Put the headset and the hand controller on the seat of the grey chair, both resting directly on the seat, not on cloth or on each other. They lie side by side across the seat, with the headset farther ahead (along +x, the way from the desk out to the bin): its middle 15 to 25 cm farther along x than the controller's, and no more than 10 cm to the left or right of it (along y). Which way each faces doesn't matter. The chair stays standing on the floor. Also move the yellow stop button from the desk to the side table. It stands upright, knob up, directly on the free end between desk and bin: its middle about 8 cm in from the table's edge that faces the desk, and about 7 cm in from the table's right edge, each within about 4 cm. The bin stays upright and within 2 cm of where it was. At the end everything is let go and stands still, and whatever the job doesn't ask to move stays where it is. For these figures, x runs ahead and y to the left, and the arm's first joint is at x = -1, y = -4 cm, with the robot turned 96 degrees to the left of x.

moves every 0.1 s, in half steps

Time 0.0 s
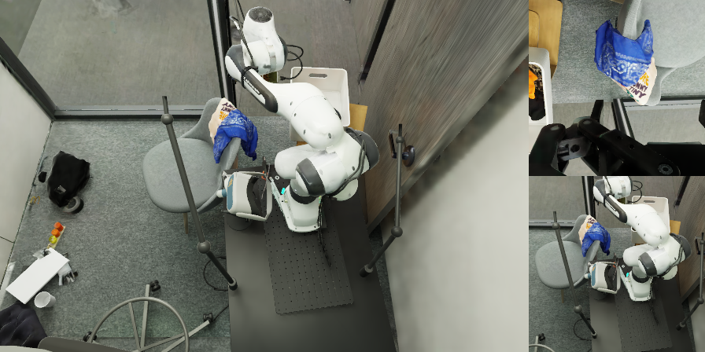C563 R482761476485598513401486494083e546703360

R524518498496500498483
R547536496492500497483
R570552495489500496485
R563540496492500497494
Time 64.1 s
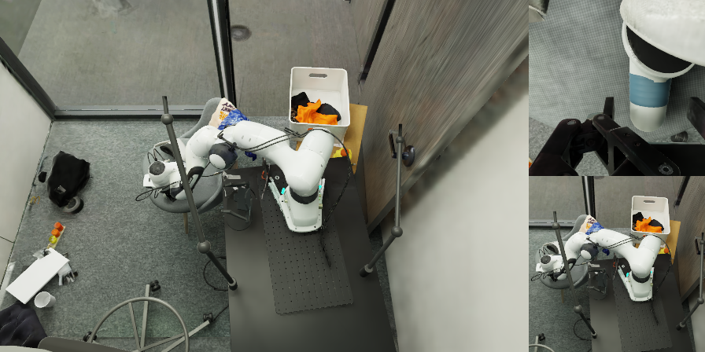C563 R371936439489599507570513430067e466795431

R501416502
R504378505
R512356508
R529350512
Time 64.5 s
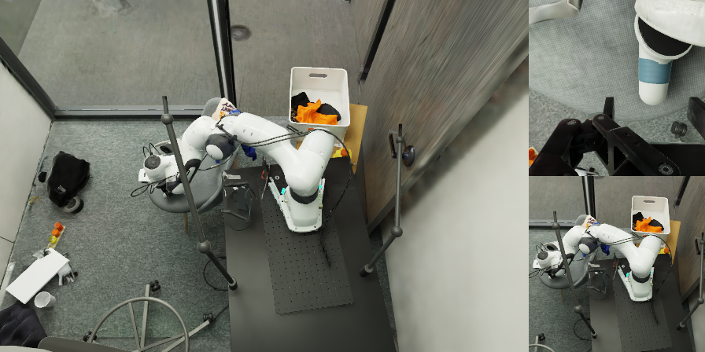C563 R369921441489599507570513430067e465781435

R546354513
R556358513
R559360513
R546400505
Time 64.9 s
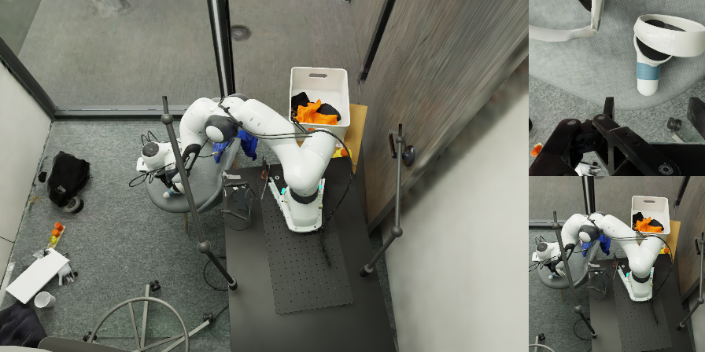C563 R373903444490599507570512430067e467762439

R533438498
R521472490
R507492486
R498498489
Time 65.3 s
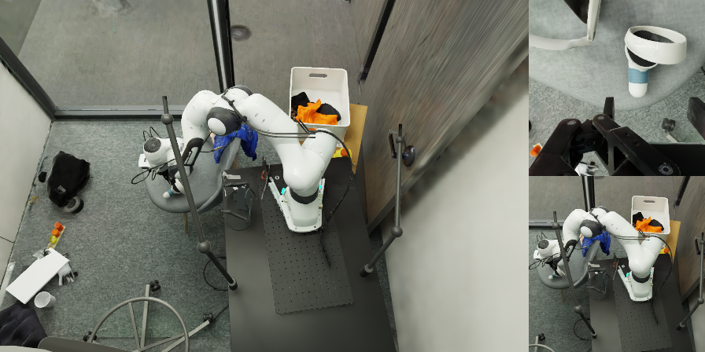C563 R378896444491599507570511430067e469753440

R492498494
R490496501
R491496505
R493498504
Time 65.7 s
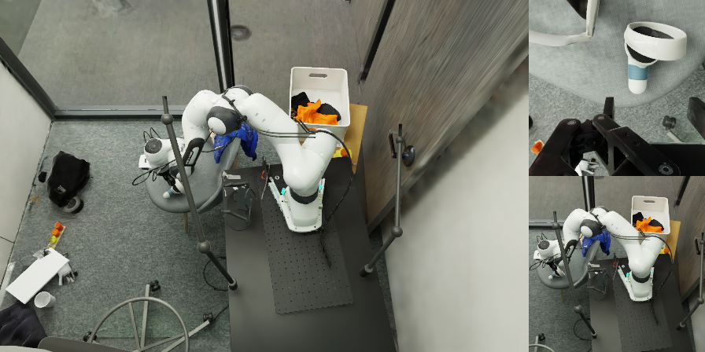C563 R378896443489599507570512430067e470753441

R495498504
R494500502
R496500501
R496500501
R496502501
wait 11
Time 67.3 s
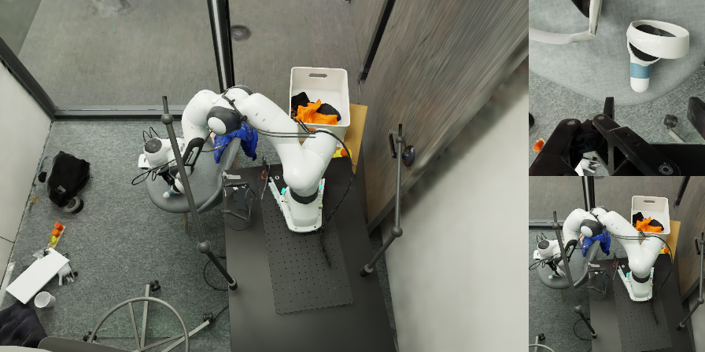C563 R377895443489599507570513430067e470753441

hold
hold
hold
hold
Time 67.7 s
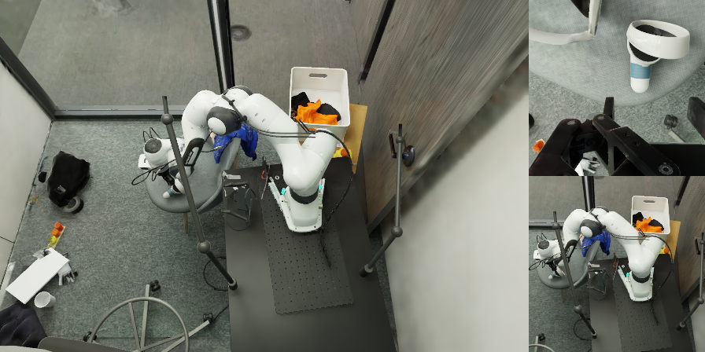C563 R377896443489599507570513430067e469753441

done
